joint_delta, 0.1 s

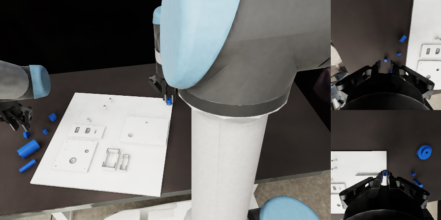R joints -179 -78 117 -129 -90 17, 492 -105 93, -1 0 -100, -27 -96 0, 14. L joints -180 -76 121 -134 -90 15, 476 383 61, -1 0 -100, -26 -97 0, 32. Camera -127 -14 708, 67 -8 -74, -15 -99 -2

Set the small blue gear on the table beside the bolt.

R403464557473499408486 L500500500500500500499
